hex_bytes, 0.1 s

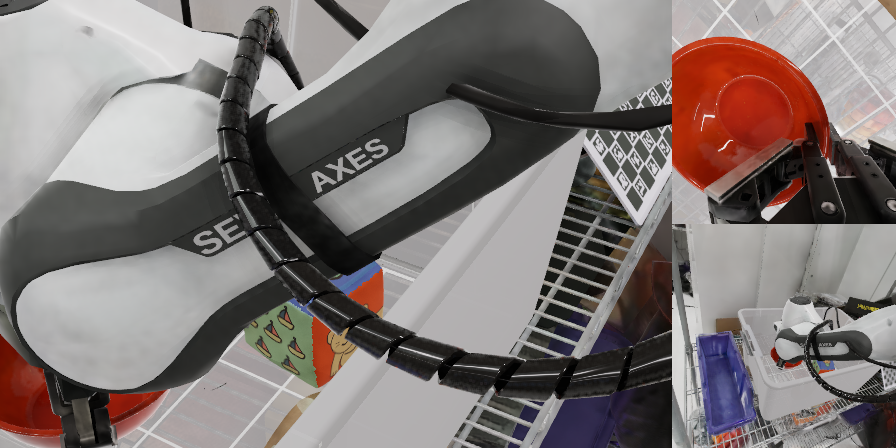R -164 527 477, -5 99 12, 30 13 -94, 13. Camera 576, 0 59 80, 100 0 0

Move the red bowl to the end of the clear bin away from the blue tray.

7FF7F476D7F97FE7FFFFE
